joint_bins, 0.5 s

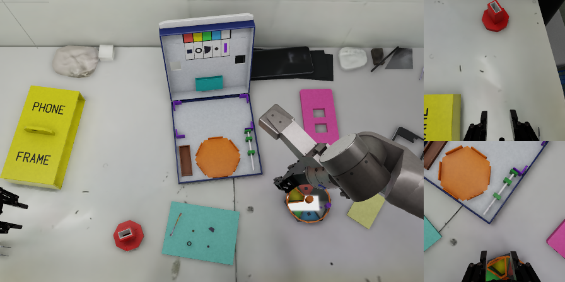R joints 78 62 -96 -120 106 57 -31, 356 -164 78, 20 21 -96, 66 -75 -2, 34. L joints -59 94 84 -93 -28 -22 -72, 270 390 81, -7 -54 -84, -99 13 0, 33. Camera 149 -1 863, 34 -1 -94, 0 -100 1

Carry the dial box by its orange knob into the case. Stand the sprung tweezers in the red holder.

157 145 96 122 26 137 237 125 135 139 139 161 125 83 125 124
